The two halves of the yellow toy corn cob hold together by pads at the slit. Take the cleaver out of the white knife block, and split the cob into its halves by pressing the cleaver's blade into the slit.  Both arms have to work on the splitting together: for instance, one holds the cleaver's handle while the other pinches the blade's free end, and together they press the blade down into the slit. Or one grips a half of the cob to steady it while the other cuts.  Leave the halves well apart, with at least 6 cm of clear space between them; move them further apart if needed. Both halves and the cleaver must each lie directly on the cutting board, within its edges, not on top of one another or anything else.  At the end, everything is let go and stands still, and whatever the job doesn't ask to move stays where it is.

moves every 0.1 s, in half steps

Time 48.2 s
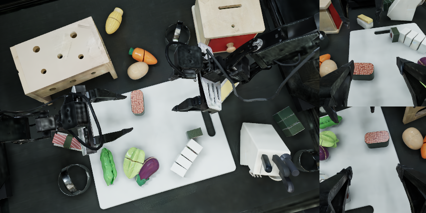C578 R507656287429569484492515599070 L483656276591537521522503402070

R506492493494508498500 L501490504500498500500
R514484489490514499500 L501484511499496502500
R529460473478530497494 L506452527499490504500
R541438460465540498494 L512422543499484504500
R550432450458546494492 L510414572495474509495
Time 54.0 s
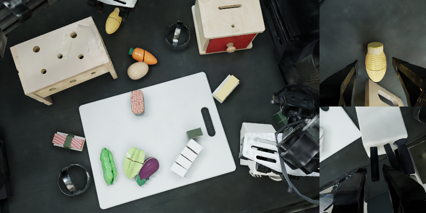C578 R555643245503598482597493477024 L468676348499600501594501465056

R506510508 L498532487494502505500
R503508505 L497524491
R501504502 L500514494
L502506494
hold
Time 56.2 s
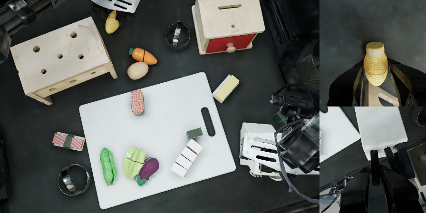C578 R556644246504598483598493479012 L467678347498600499593502464035

hold
hold
R500488494 L500488500
R498478485 L500474500
R497460474 L503438497
R494446463 L509406492
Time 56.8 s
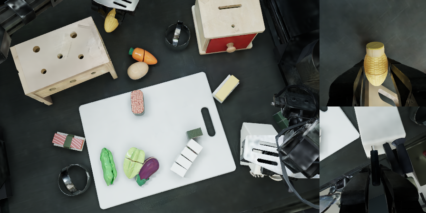C578 R556641244505599484597492479012 L467675346497600498593502464035

R496440459 L533404460504496495500
R496436457 L557416429505494491500
R496438457 L575448404505494491500
R494436457 L581470391504494493500
R494436457 L577484391502492492500
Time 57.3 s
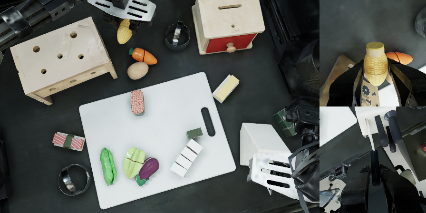C578 R555630236505599484598492479012 L480664330501600500595499469035

R496436457 L572486394502492494500
R496436457 L571486396502492492500
R498436458 L571488396502492492500
R498436460 L571488396502494492500
R498434460 L571488396504494493500
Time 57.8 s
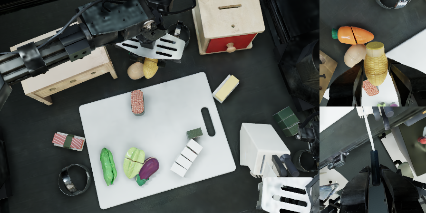C578 R555619228505599484598491480012 L497664307505600502597496475035

R496446480507492506500 L570488398504492493500
R496458499514482508500 L567492401502492494500
R497472518520474510500 L557514421502494494500
R497482530524468511500 L545540440503496497500
R497488537526468510500 L524562470
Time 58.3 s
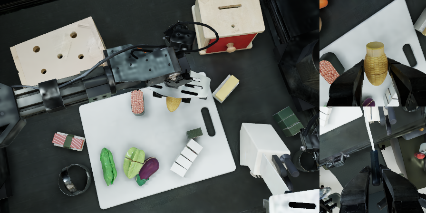C578 R554615231503600500600497496012 L510666289510599504597491479035

R495490536526468510500 L508570488
R495492536526468512500 L496564499
R495490538526468512500 L493556502
R496496543526468512500 L491538502
R498502549526468512500 L492522500
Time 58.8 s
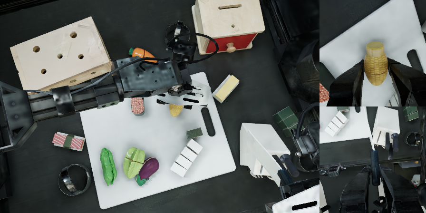C578 R553616239494598521598501522012 L512675288510599504597491479035

R498508562528468512500 L492514500
R499506573525468514500 L491514502
R500516584521470513500 L491512502499498502518
R500526590517472513500 L491512502499498504518
R501532594513478512500 L493508502499498502511
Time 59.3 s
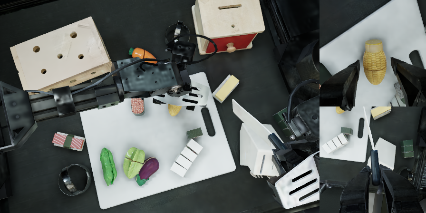C578 R554623256482592536589500545012 L511676288510599504598491480052

R501538594507482511500 L496504501
R501542594505488510500 L498502499506498500500
R499544594503490509500 L500500500513498498500
R497546593504490507500 L501494496527498494500
R499548592502490507500 L506486487541500489500
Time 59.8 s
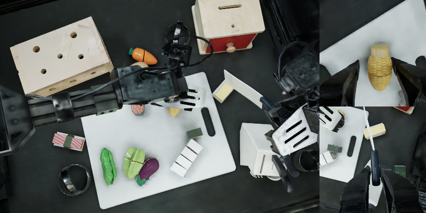C578 R555635278474589538583501555012 L510679289510598519598493483052

R490550587503488511500 L505486485550500488500
R482554580504482514500 L505484483554500487500
R466552557509474517500 L505482483554502487500
R452548536511466520500 L505480485553502489500
R442542512512462522500 L503482489540504493500
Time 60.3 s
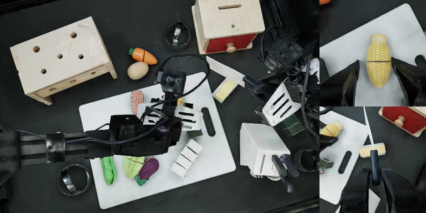C578 R550646289459584536572505569012 L510678286516584552598492484052

R437534500510462524500 L503484490529504494500
R436532489512462522500 L502486499516504496500
R434530484512462522500 L501488502509502498500
R434532482512462522500 L500490500
R434530482512460522500 L500490500
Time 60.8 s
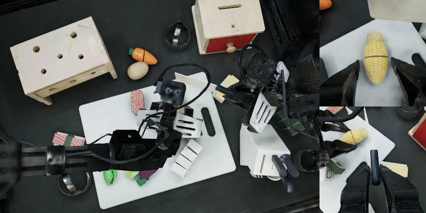C578 R537654287437573527547509588012 L510677286518578559598491481052

R446524484509466519500 L501492498
R458518487508474515500 L500490500
R473510492505484510500 L500490500
R487504496503492505500 L501492498
R494498500 L502492499
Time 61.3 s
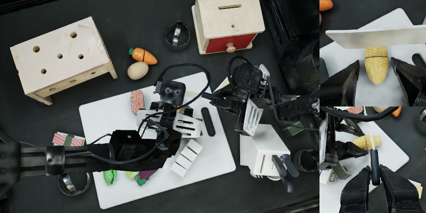C578 R531657285428567520533508594012 L510677286518578560598492481052

R495498503 L502494499
R495498503 L502496499
R496496501
R498498501
hold
L499500498500500500495
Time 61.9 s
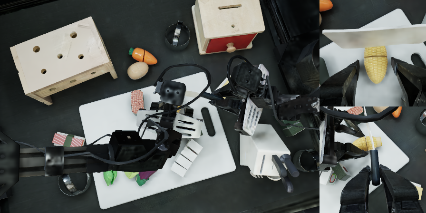C578 R530657285428566520533508594012 L510676286518578560598492481051

L496500493499500502495
L498500491
L499500496
L499502496498500499495
L498502499498500499495
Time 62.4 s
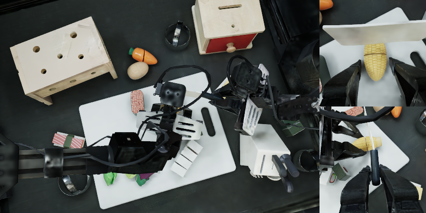C578 R530657285428566520533508594012 L510676285518578560598492481045

L500502500498500499491
L500502500500500500491
L498504499500500500491
L498504499500500500491
L498502501500500500491
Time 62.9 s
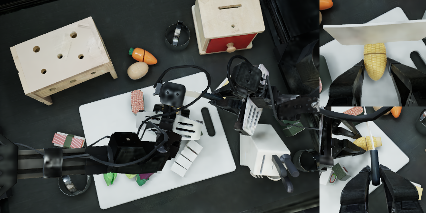C578 R530657285428566520533508594012 L510676285518578560598492481036

L500500500500500500495
L500502500500500500495
L500502500500500500495
L500502500500500500506
hold
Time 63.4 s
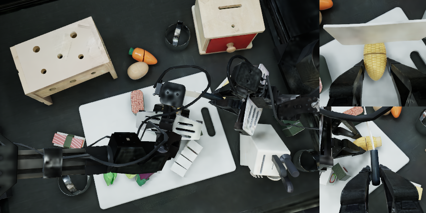C578 R530657285428566520533508594012 L510676285518578560598492481035

hold
R500500494500502500490
R499502489
R496500484
R496500478
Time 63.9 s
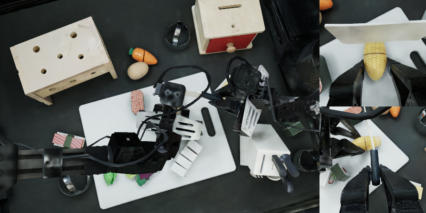C578 R530658285428567521535507594012 L510676285518578560598492481035

R496500478
R498500480
R498496487
R497496491
R498496491
R498496491
R498496491
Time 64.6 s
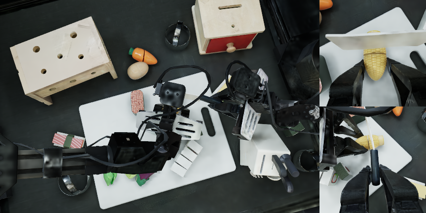C578 R530658283428566521534507594012 L510676285518578560598491481035

R498496493
R499498496
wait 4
R499502496
R500502494
R501508496
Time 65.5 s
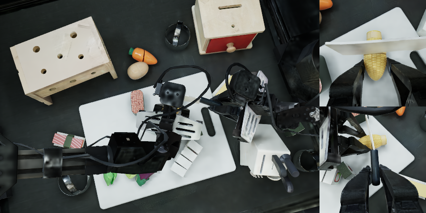C578 R529658281428566520534508594012 L510676285519578560598491481035

R501512498
R502516501
R503518503
R505516506
R506518508
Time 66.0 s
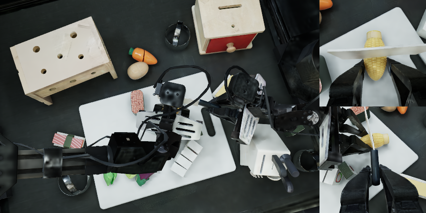C578 R529660280427566520534510594012 L510676285519578560598491481035

R506522508
R508522509
R508522509
R507524512
R507524512
